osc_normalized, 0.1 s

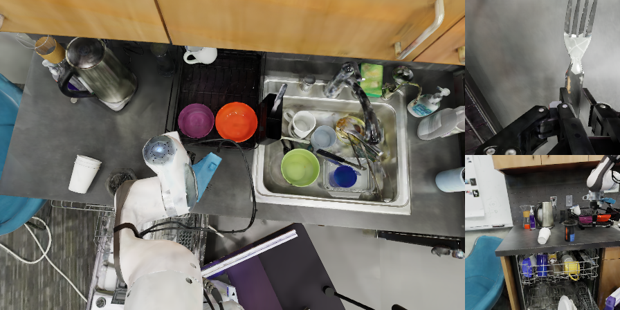R 411 -105 212, -1 0 -100, -60 80 1, 17. Camera 230 -193 1123, 19 -8 -98, -42 -91 0

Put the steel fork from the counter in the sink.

[-0.095, -0.145, -0.003, 0.000, 0.000, 0.019, 1.00]
